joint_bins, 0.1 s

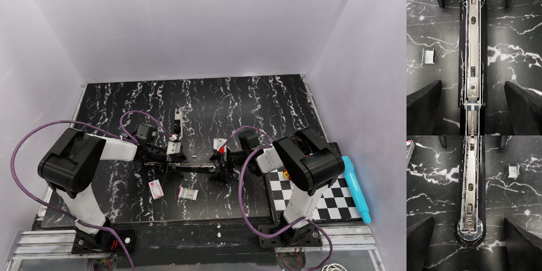R joints 23 103 29 33 -55 -34, 253 -60 19, 8 92 -38, 100 -9 -2, 78. L joints -23 107 44 4 57 53, 266 50 20, -8 -88 -46, -100 8 1, 73. Camera -129 -37 835, 55 0 -84, -3 -100 -2

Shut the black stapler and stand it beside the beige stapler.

128 128 127 129 128 128 204 132 124 130 115 130 136 204
